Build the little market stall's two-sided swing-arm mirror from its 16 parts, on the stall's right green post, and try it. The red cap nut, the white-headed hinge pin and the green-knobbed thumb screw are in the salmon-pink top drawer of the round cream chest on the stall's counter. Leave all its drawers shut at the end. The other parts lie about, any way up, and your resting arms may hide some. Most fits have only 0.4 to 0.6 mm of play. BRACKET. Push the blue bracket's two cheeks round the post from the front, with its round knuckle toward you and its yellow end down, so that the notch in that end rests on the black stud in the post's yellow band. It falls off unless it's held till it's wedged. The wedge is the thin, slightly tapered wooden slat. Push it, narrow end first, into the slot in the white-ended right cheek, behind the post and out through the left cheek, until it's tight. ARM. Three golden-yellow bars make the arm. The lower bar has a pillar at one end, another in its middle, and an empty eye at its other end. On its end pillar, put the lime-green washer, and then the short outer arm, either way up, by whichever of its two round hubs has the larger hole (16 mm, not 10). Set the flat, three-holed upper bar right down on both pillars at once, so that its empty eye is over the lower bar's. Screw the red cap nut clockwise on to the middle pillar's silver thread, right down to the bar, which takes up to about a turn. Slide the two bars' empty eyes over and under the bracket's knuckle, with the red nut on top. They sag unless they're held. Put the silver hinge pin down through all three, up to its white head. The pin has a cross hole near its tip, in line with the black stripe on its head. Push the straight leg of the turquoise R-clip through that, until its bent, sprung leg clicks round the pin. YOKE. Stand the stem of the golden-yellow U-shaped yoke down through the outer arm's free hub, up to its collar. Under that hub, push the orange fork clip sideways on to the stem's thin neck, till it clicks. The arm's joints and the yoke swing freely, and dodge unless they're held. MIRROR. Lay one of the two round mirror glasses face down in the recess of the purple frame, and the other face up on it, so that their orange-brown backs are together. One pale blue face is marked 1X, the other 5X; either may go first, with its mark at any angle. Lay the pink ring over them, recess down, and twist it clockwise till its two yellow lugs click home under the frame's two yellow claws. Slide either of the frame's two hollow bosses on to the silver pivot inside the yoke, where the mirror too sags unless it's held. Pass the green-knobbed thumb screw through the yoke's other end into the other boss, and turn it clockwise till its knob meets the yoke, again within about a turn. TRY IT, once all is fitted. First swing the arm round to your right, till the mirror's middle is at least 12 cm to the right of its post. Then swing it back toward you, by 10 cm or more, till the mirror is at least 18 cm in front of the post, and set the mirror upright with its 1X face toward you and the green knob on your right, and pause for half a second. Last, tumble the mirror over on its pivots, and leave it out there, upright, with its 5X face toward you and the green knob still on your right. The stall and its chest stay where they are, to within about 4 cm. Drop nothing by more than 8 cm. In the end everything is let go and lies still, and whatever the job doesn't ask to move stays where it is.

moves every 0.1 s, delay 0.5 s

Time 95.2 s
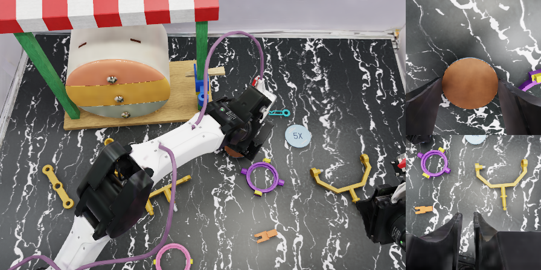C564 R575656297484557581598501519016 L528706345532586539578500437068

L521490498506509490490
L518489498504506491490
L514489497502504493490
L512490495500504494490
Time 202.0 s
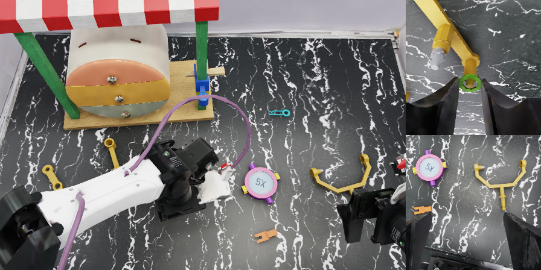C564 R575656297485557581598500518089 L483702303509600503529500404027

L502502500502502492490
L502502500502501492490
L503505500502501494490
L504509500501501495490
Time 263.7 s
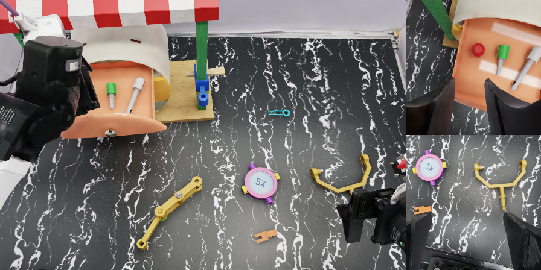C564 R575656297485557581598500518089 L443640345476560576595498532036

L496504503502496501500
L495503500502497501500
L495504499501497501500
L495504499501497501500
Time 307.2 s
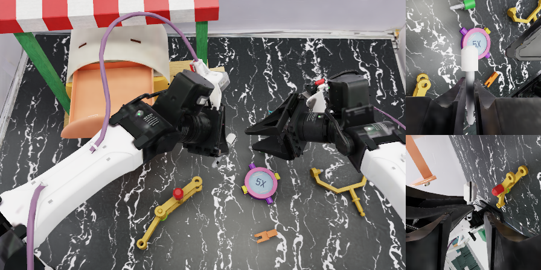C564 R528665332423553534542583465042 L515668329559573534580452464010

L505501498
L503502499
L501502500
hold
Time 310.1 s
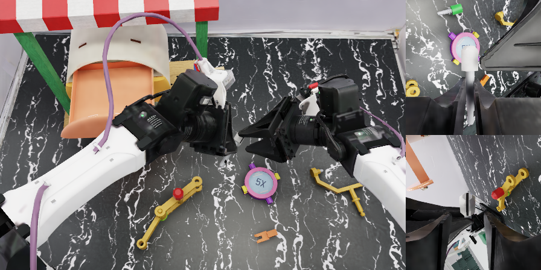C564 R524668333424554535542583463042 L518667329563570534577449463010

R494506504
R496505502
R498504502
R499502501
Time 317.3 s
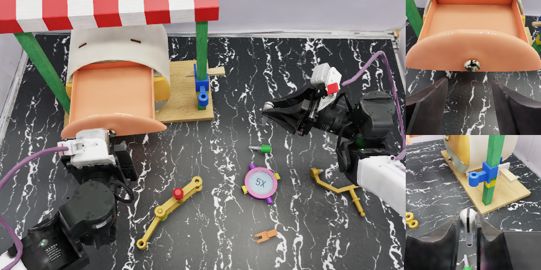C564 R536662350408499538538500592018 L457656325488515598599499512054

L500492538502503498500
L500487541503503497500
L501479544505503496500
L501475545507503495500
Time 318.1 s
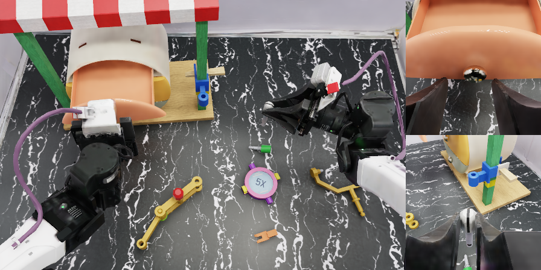C564 R536662350408499539539500592018 L454662342487520597599504513054

L501474527507502496500
L500475525507502496500
L501476521507502496500
L501475517507502496500
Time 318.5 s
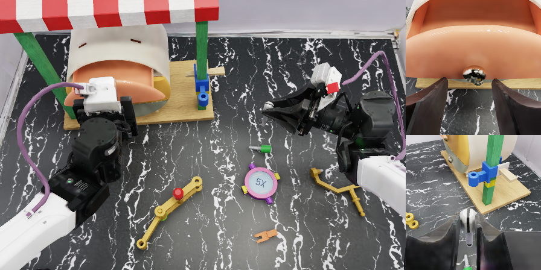C564 R536662350408499539539500592018 L454662351487520597599504512054

L500475517507501496500
L500475517507501497500
L500476517507501497500
L499476517507501497500
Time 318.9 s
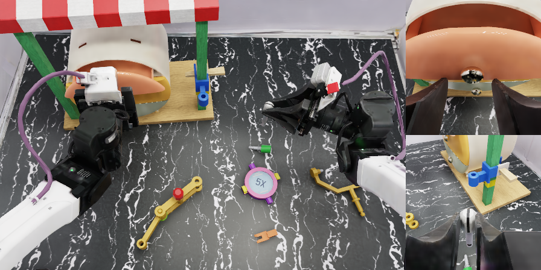C564 R536662350408499539539500592018 L454662356488520597599503511054

L499476517507501496500
L499476516507500496500
L499476514507500497500
L500476511507500497500
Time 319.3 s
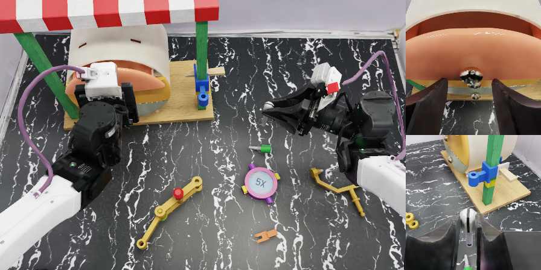C564 R536662350408499539539500592018 L454662358489520597599503511054

L499476510506500497500
L500476510506500497500
L500476510506500497500
L499480508505500497500
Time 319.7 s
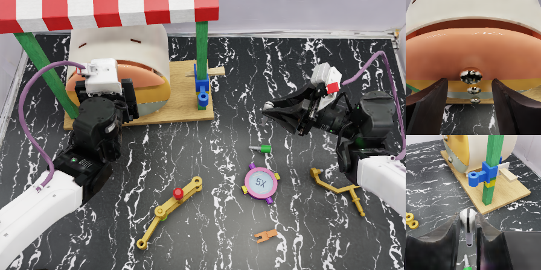C564 R536662350408499539539500592018 L454662360489520597599503510054

L499489505503500498500
L499497502
hold
hold
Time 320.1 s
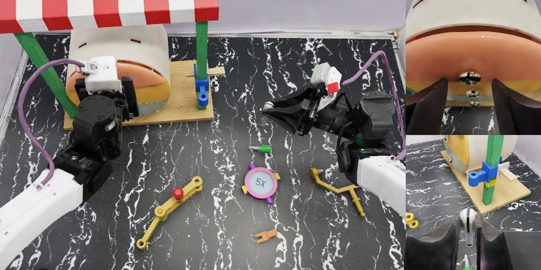C564 R536663350408499539539500592018 L454659362490517598599501510054

hold
L500500501
L500500503501500499500
L500500502
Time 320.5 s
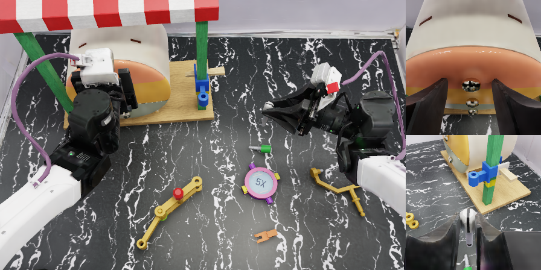C564 R536663350408499539539500592018 L454656363490515598599499510054

L500500502
L500500501
hold
L502500496
L504500492
L505498480
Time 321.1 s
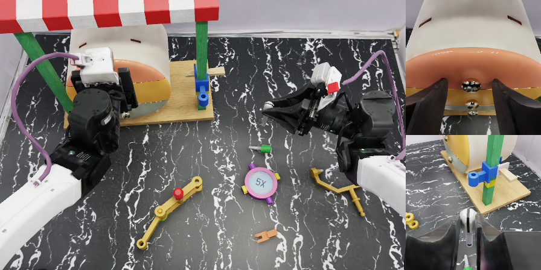C564 R536662350408499539539500592018 L454656363490514598599499510054

L507497469
L507497458499501498500
L506504452496500498500
L510521456486501491500
L515538460476503485500
L520551462467503479500
L524551462463503475500
L530545458461501471500
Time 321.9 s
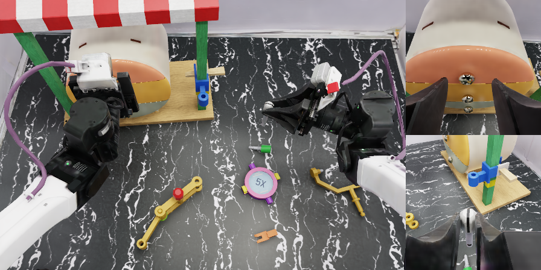C564 R536662350408499539539500592018 L456649356493509599600494508054

L531547454459498470500
L532552451455493471486
L531555448452490472486
L528553446450484475490
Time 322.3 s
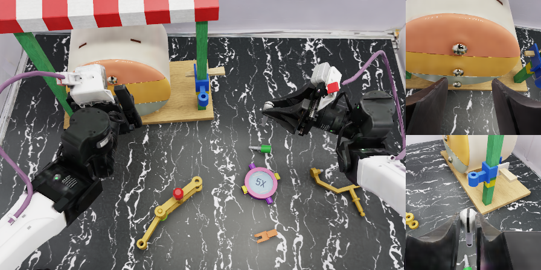C564 R536662350408499539539500592018 L460655348498528596597478509054

L526548444450479478500
L524544444451474482500
L523542442451472485500
L519539442452467490500
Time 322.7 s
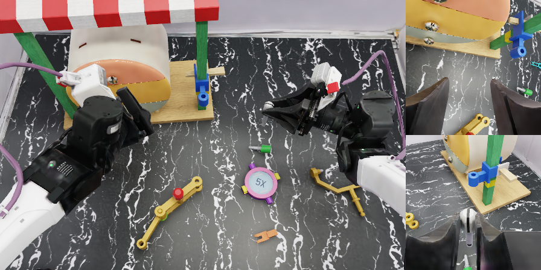C564 R536662350408499539539500592018 L468661341508553584588457519046

L516536442453464495500
L514533444455464499500
L511531445457465501500
L503528453467474503500
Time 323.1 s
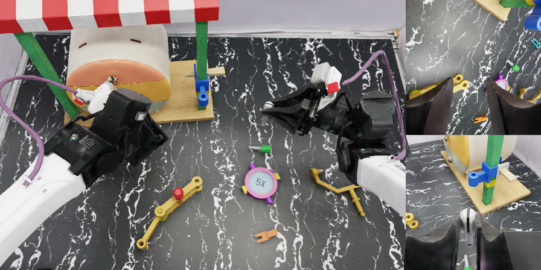C564 R536662350408499539539500592018 L479673331512584553568454557041

L497526461475482505500
L493517468484490505500
L491512472488495506500
L489511473489498507500
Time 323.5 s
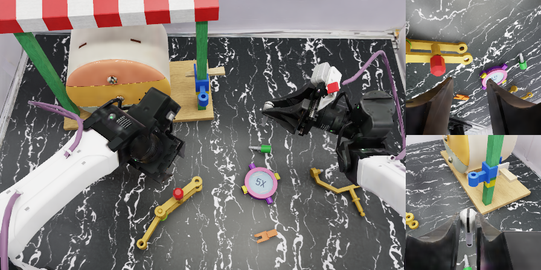C564 R536662350408499539539500592018 L487682323508597521542478588041

L488511473490500507500
L488511473490501507500
L488511473490501508500
L488511475490501507500
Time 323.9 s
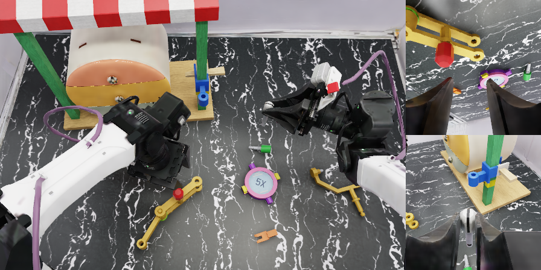C564 R536662350408499539539500592018 L489686320509599510528488595041

L488508479492501506500
L490505486494500505500
L493502492497500503500
L497500497
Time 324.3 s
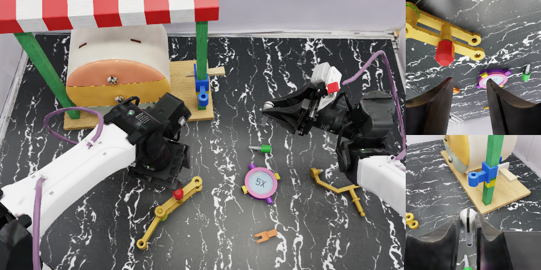C564 R536662350408499539539500592018 L489687318508599508527490596041

hold
hold
hold
L501499502
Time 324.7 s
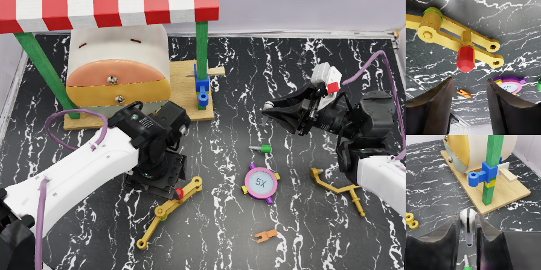C564 R536662350408499539539500592018 L486689313502600501528499596041

L501499502
L500499502
L500499502
L500499502
L500499502
L500499502
L500499502
L500499502
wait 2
L501503501
L501506500
L501510500
L501510500
L502511501
L502512501
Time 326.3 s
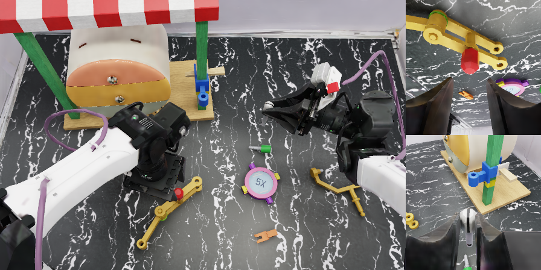C564 R536662350408499539539500592018 L486689313502600501528499596041

L502511501
L503510501
L503509502
L503508501
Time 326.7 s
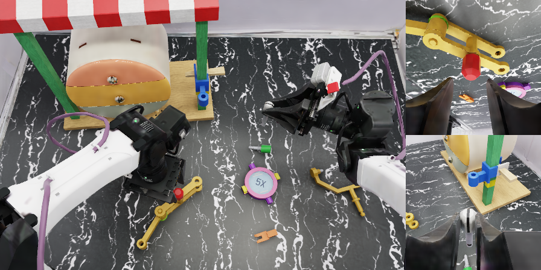C564 R536662350408499539539500592018 L485692312502600500528499596041

L502510501
L502511501
L501511500
L501509500
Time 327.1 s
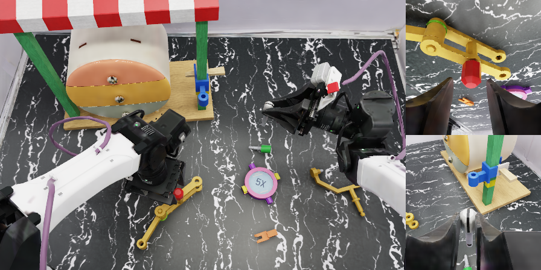C564 R536662350408499539539500592018 L485695313502600501528498596041

L501507500
L501506500
L501506499
L501506499
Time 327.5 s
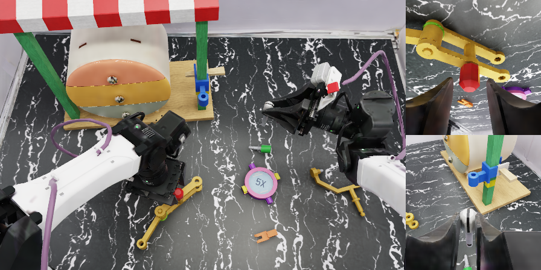C564 R536662350408499539539500592018 L486696313503600502528497596041

L501506499
L500505499
L500503499
hold
